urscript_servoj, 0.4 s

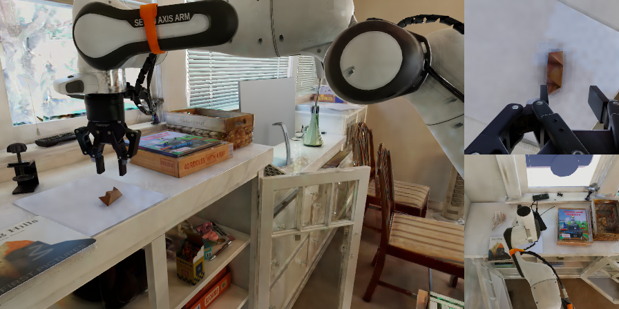R joints 11 37 8 -58 -6 98 -100, 723 190 79, 4 -1 -100, -89 -45 -3, 48. Camera 146 558 303, 54 -79 -29, -82 -57 0
servoj([0.1847, 0.6482, 0.1311, -1.0115, -0.1025, 1.7086, -1.7477])
rq_move(116)

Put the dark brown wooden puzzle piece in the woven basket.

servoj([0.1851, 0.6847, 0.1304, -0.9536, -0.0815, 1.6827, -1.7401])
